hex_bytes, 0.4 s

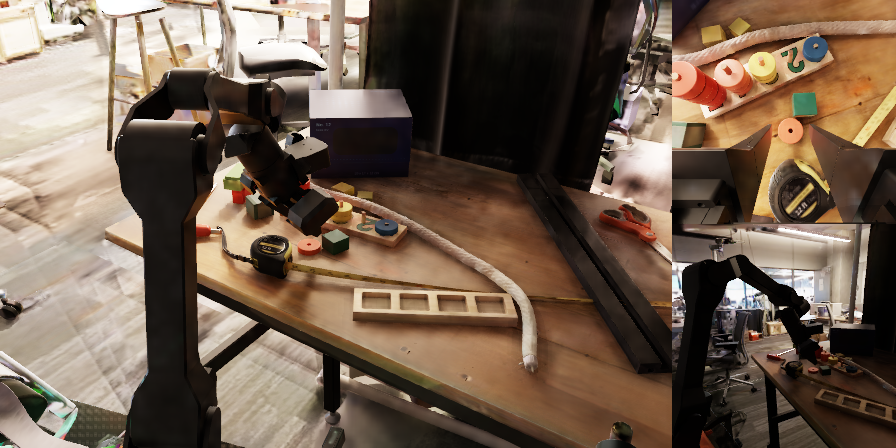R -44 473 827, 40 88 27, 57 -1 -82, 42. Camera 519, 0 50 87, 100 0 0

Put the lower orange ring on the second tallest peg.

7BC80785C800800800815
